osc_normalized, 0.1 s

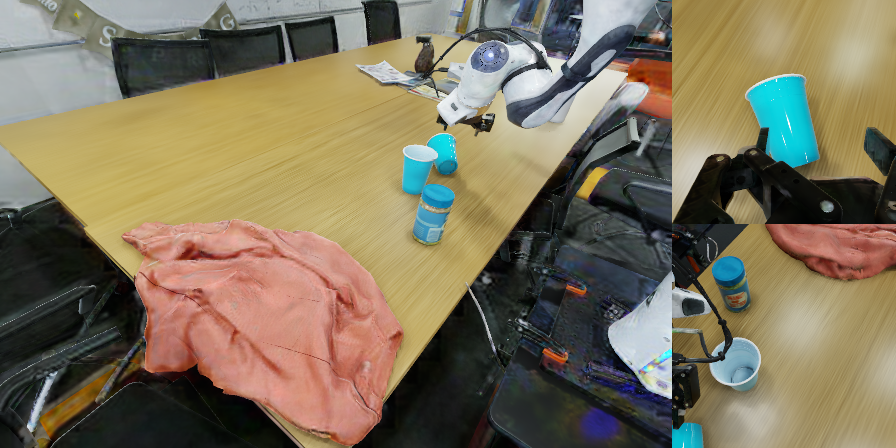R 549 -367 152, 23 -65 -73, -94 -33 -1, 83. Camera 260 678 570, 44 -66 -61, -80 -59 6

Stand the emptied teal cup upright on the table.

[0.011, -0.006, -0.038, 0.093, 0.038, 0.038, -0.89]
